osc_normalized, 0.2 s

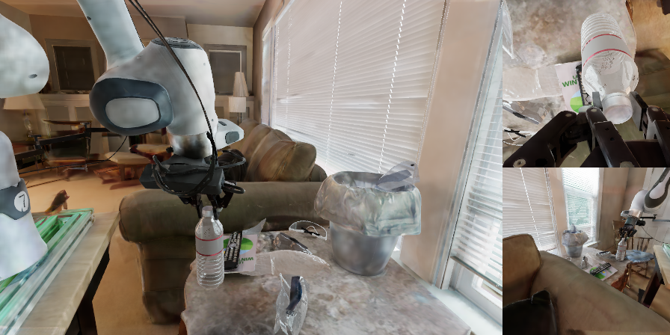R 375 36 245, 15 33 -93, -91 42 1, 33. Camera 326 -478 483, 26 93 -25, 96 -27 2

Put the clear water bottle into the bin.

[0.126, 0.036, 0.212, 0.003, 0.002, -0.100, 1.00]
